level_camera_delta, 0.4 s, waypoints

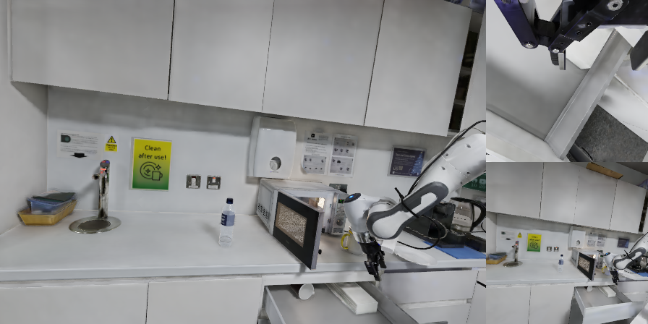R 609 483 888, 50 87 2, 62 -37 70, 70. Camera 509, 1 11 99, 99 -11 0

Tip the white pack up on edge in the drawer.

R491568560534491500472
